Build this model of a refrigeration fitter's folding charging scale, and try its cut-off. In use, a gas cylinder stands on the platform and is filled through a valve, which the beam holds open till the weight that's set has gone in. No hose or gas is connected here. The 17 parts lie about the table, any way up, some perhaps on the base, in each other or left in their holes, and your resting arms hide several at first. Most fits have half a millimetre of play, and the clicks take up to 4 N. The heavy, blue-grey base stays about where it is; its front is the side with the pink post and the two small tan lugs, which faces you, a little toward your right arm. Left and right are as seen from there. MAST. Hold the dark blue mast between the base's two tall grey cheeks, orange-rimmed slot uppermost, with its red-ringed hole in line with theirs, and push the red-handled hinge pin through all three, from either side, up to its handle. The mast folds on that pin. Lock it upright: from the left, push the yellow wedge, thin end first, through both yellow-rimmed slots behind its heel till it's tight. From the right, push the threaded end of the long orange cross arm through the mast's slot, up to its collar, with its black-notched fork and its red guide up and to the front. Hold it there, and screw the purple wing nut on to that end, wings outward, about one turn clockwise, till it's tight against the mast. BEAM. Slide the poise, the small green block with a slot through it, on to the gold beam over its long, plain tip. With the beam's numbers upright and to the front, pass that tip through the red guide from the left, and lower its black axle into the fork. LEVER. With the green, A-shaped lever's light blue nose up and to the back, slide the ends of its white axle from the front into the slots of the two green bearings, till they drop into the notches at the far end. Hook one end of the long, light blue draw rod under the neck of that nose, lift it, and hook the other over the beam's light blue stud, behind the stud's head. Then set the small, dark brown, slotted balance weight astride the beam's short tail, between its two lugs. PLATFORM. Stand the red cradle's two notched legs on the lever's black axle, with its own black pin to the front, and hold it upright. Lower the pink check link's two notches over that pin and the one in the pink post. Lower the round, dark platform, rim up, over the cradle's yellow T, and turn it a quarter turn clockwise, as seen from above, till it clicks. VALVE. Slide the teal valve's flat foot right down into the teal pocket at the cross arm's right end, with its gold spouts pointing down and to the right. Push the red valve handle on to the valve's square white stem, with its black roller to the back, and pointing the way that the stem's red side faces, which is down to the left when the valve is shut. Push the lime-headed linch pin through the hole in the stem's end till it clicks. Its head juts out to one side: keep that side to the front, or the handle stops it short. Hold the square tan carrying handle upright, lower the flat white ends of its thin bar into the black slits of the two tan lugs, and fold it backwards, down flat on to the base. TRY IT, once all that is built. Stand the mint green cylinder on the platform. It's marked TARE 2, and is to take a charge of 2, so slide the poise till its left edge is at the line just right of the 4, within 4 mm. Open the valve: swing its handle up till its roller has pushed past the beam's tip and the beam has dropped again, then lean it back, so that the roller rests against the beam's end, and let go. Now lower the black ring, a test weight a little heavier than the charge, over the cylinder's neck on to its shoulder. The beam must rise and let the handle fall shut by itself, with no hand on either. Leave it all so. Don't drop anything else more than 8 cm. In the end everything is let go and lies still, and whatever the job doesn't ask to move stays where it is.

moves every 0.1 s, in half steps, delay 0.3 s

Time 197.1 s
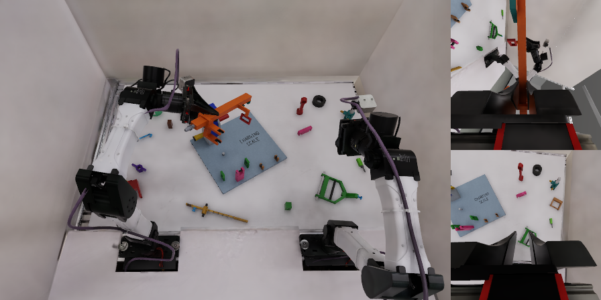C560 R592673356496563578600497507027 L497649364596527505524408531016

R505488511
R500490508
R496488507
R494486508
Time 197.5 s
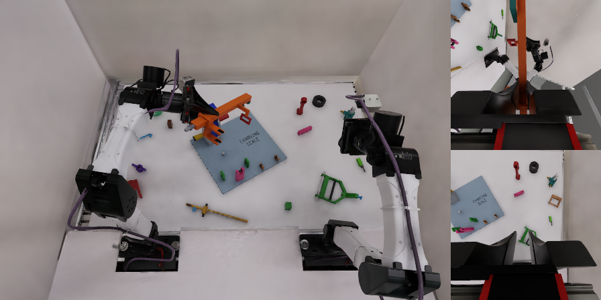C560 R595674357499565576600500502027 L497649364596527505524408531016

R494486508
R494486508
R496486507
R497492506
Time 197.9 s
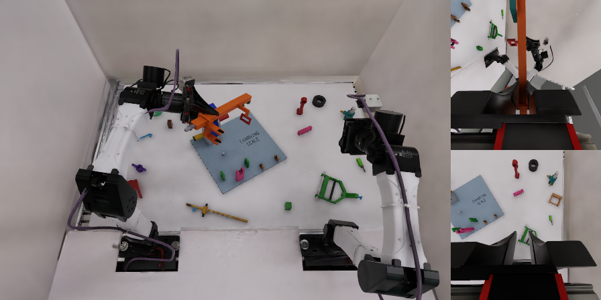C560 R595674357499565576600500502027 L497649364596527505524408531016

R499496501
hold
hold
hold
